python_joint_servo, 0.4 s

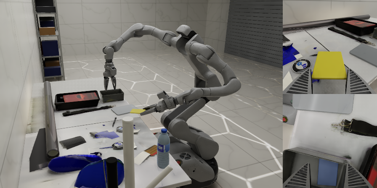R joints 70 -50 -145 -89 27 -9 61, 528 -339 127, 0 0 -100, 97 24 0, 74. L joints 99 24 -17 -139 -17 25 -29, 408 167 105, 75 -51 -42, -56 -83 1, 74. Camera 976 1689 831, -32 -88 -34, -94 34 0
right.servo_j([1.230, -0.873, -2.527, -1.549, 0.471, -0.151, 1.069])
right.gripper.move(0.074)
left.servo_j([1.720, 0.425, -0.296, -2.432, -0.301, 0.430, -0.504])
left.gripper.move(0.074)

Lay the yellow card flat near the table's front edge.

right.servo_j([1.166, -0.883, -2.540, -1.430, 0.474, -0.080, 1.051])
left.servo_j([1.745, 0.383, -0.364, -2.394, -0.320, 0.407, -0.494])
left.gripper.move(0.068)
